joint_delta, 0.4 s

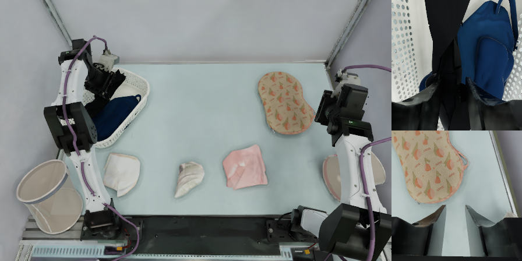R joints -15 67 59 -29 0 0, 332 -391 217, 78 -19 -60, -24 -97 0, 28. L joints 11 129 123 -65 11 36, 483 392 125, 35 -12 -93, -43 -90 -5, 32. Camera -174 1 963, 51 3 -86, 2 -100 -2

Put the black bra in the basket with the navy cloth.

R500500500500500500499 L499501505494498501513
